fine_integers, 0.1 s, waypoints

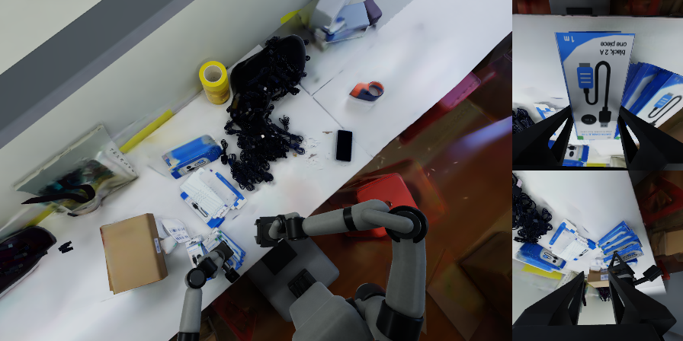R 339 -32 258, 30 36 -88, -76 65 0, 39. L 363 148 125, 1 0 -100, 1 100 0, 61. Camera 392 -71 1295, 11 -10 -99, -66 -75 0
33895,-3239,25831,-11230,24388,2831,3870,36302,14775,12514,161,31350,45,6123

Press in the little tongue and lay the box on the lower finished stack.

33914,-3206,25837,-11244,24284,2905,3985,35921,14595,11755,123,31410,-64,4572
